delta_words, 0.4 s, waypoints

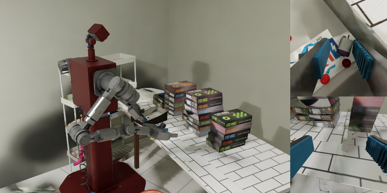R 149 744 1418, 75 35 56, 60 -1 -80, 74. L 2 847 1793, 64 77 6, 0 7 -100, 33. Camera 879, 0 34 94, 100 0 0

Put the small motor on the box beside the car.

R left 1 down 1 away 2 tipaway 0 L right 3 near 1 tipaway 0 close 1
